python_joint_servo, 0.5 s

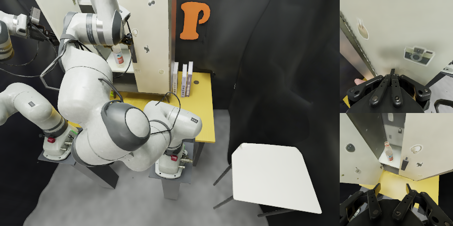R joints -16 -60 46 -138 44 118 -11, 343 -11 629, 47 18 -86, 36 -93 0, 81. L joints -28 -72 39 -161 -11 130 63, 357 273 631, 42 -74 -53, -87 -49 0, 0. Camera -384 -383 1105, 59 9 -80, 15 -99 0
right.servo_j([-0.272, -1.047, 0.798, -2.417, 0.765, 2.055, -0.190])
right.gripper.move(0.081)
left.servo_j([-0.488, -1.258, 0.689, -2.806, -0.198, 2.261, 1.093])
left.gripper.move(0.000)

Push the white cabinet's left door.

right.gripper.move(0.080)
left.servo_j([-0.498, -1.267, 0.413, -2.960, -0.302, 2.543, 0.851])
